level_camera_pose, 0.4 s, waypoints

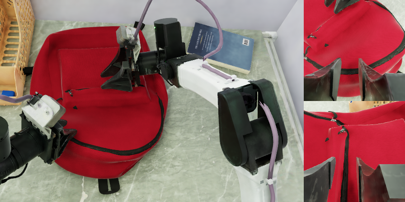R -46 657 447, -97 18 -14, -14 2 99, 32. L -113 616 284, 61 30 74, 77 -1 -63, 27. Camera 760, 10 86 51, 99 -12 0
R489664362403518486486502599032 L472654321561530574577499437027

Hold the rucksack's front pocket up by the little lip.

R489668361403518486486502599033 L472654321561530574577499437029
